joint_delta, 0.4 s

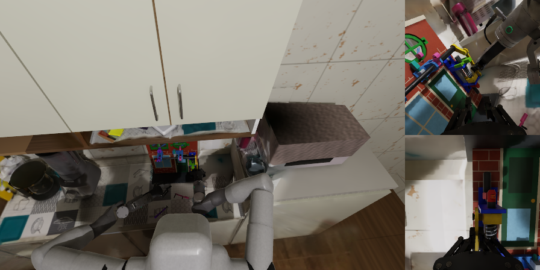R joints 96 13 -132 -101 -68 37 67, 548 -27 164, 93 7 -35, -7 100 0, 4. L joints -41 73 81 -104 -31 -36 1, 431 127 187, 57 -82 -1, -73 -49 -48, 21. Camera -78 -32 1231, 63 -2 -77, -1 -100 2

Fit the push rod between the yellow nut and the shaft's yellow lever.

R502501503510499501496496 L500500500500500500500501
